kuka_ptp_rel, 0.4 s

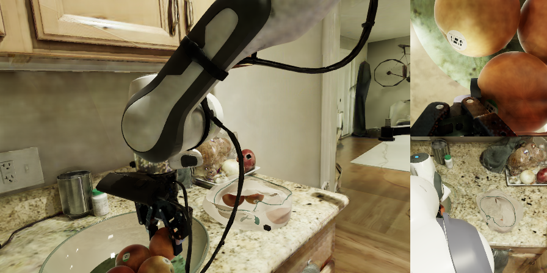R joints 14 30 -11 -104 6 135 92, 652 47 60, 0 0 -100, 100 -4 0, 61. Camera 319 390 366, 53 -83 -17, -85 -53 -6

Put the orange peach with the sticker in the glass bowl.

PTP_REL {A1 0.05, A2 0.18, A3 -0.09, A4 0.47, A5 -0.20, A6 -0.69, A7 0.14}
GRIP(73.9)
